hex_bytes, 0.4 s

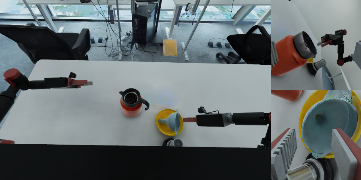R 254 587 193, -66 72 22, 75 61 28, 32. L -227 521 353, 100 0 6, 3 -87 -50, 70. Base. Head 0 60. Camera 734, 1 86 52, 100 -1 0

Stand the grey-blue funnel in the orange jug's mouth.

6507879FA9599E545E9288008008008008008000008008007FD800800
